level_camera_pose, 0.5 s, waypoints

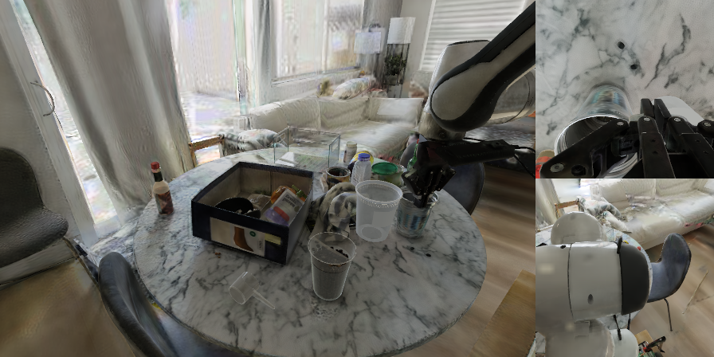R 355 368 575, -2 100 2, -96 -1 -27, 8. Camera 510, -1 46 89, 100 3 0
R589592394498600502404499473008

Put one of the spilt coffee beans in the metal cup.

R596597411500600500403500475000
